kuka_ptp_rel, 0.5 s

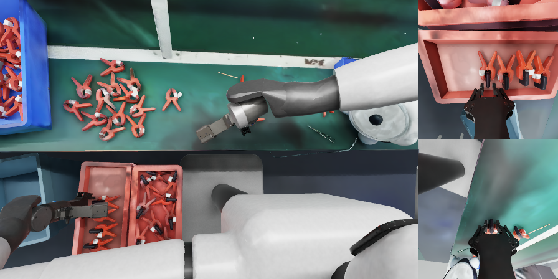R joints 103 -5 -122 -98 55 60 36, 290 20 29, 7 -16 -98, 90 44 -1, 25. L joints -47 97 127 -81 5 -25 -10, 23 552 -144, -1 -17 -99, -100 5 0, 25. Camera 150 195 718, 13 -10 -99, -2 -99 10

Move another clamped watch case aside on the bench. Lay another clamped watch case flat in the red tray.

R: PTP_REL {A1 5.30, A2 1.26, A3 1.88, A4 -2.06, A5 0.83, A6 -0.29, A7 3.72}
R: GRIP(25.9)
L: PTP_REL {A1 -1.74, A2 8.02, A3 -6.06, A4 -5.49, A5 -0.14, A6 -2.76, A7 -9.76}
L: GRIP(26.3)
